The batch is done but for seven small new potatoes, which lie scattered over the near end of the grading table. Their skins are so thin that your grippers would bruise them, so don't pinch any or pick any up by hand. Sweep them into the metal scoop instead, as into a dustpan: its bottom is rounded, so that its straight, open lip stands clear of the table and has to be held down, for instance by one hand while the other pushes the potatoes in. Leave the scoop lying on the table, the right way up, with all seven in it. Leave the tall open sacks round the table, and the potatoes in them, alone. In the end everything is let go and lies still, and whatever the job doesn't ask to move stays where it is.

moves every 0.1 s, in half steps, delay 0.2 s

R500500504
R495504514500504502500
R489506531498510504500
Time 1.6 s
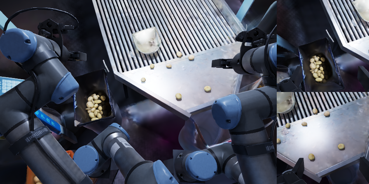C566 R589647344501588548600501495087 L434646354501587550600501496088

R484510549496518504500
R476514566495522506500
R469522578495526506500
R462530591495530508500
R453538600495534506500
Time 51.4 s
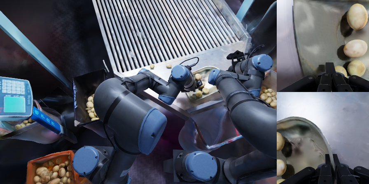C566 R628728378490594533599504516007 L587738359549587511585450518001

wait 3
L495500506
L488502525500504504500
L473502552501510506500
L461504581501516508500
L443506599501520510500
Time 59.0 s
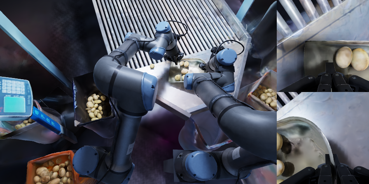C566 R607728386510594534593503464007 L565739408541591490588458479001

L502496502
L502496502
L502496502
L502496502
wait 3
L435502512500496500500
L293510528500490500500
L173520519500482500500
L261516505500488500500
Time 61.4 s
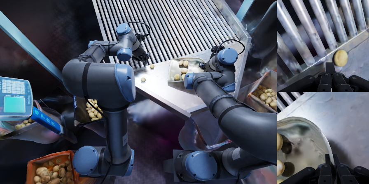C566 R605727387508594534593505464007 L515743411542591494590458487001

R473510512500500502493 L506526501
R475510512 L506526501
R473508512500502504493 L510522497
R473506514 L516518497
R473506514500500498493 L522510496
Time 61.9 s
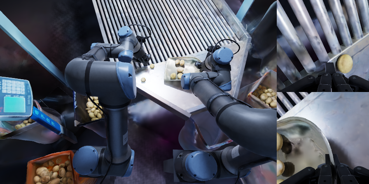C566 R599729389506594535593508464007 L517749411542591494590458487001

R473508514499500490493 L526506496
R475508514497500486493 L528500496
R475510512497500486493 L528500496
R479508510497500488493 L528500496
R481506508497500488493 L528502498
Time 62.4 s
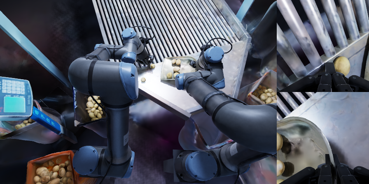C566 R594730392511594534593502464007 L522751410542591494590458487001

R492504505499500492493 L528502498
R496502504 L528504498
L528502496
L528502496
L522500498
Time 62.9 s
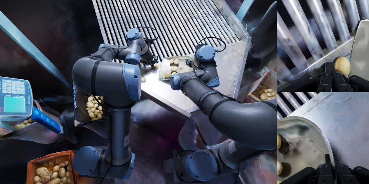C566 R591731393516593533593496464007 L528751410542591494590458487001

L516500499
L512498499
L512500499
L512500499
L512500499
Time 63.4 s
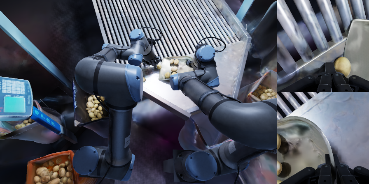C566 R591731393517593533593496464007 L532751409542591494590458487001

R496500500 L520500498
R494500499500500502493 L527502494
R488496501499500506493 L528494498
R484494503501500508493 L526488496
R477492506501502506493 L528484498
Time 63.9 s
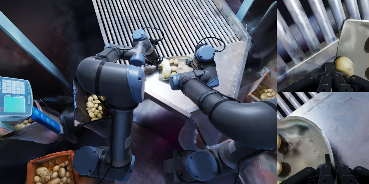C566 R590731393516593533593496464007 L536751408542591494590458487000

R477492508 L526484496
R475494508 L528482498
R481496506 L526484496
R488498505 L518488500
R496498502 L506484501
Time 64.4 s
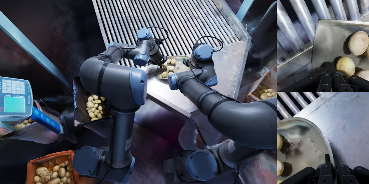C566 R585730394514593533593499463007 L542748408542591494590458487000

R500498502500500502493 L498478502
L496476502
L494478503
R500498500502500502493 L492482503
L492480503
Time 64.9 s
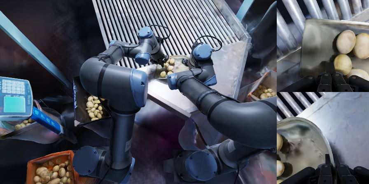C566 R584730394513594533593500464007 L544745407542591493590458487000

R500498500502500504493 L492484503
R500492500502500504493 L488480505
R500486500501500506493 L484476505
R500480502501500506493 L482470504
R500480502501500508493 L482470504
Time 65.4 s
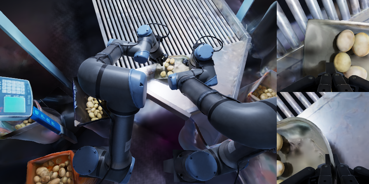C566 R584730394511594534593502463007 L542742408542591493590458487000

R500488502 L488482503
R498494500 L494490503
L500496502
L500496502
L500496502
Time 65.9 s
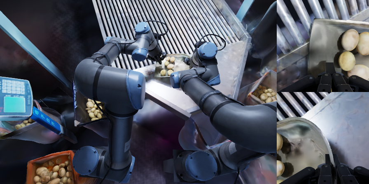C566 R584727394507594534593506463007 L539738408542591494590458487001

L500496502
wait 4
L481502492500500502500
L430504472503498510500
L369510440504498520500
L329514411506500527500
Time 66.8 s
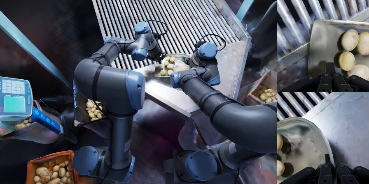C566 R584727394507594534593506463007 L537738407541591494590459487000

L323516392504500528500
L347516394502500524500
L396512423500500518500
L453508462499502508500
L489504489
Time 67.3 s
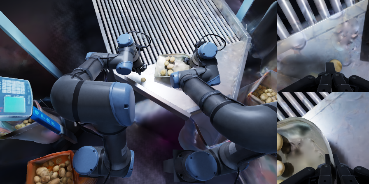C566 R584727394507594534593506463007 L502740387523597497596477487001

hold
hold
hold
R500502496 L504514500
R499504490500498500493 L508524503
R496506482 L512532503
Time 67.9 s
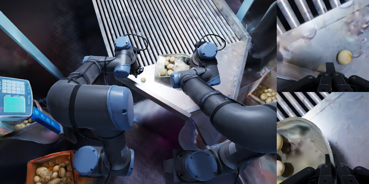C566 R584727394507594534593506463007 L499741384521598497597479486001

R494506475500496502493 L512530501
R492506473502496502493 L510532499
R494506473502494504493 L508532499
R494506473 L514528497
R494506473500496502493 L520524496
